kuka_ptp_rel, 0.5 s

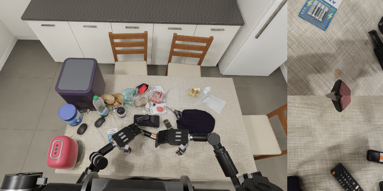R joints 120 -63 -120 -84 -80 -67 117, 310 -236 105, -75 49 -44, 65 44 -62, 112, tips -36 86 165, 53 205 223, 48 232 198, 49 251 167. L joints 83 90 117 87 132 28 47, 336 89 81, -32 -81 -50, -86 3 51, 115, tips -32 -93 163, 49 -213 208, 46 -239 182, 45 -258 151. Camera 79 -17 1371, 47 1 -88, 3 -100 0

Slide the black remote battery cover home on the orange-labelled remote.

R: PTP_REL {A1 -0.01, A2 0.40, A3 0.17, A4 0.33, A5 0.42, A6 -0.47, A7 1.28}
L: GRIP(114.5)
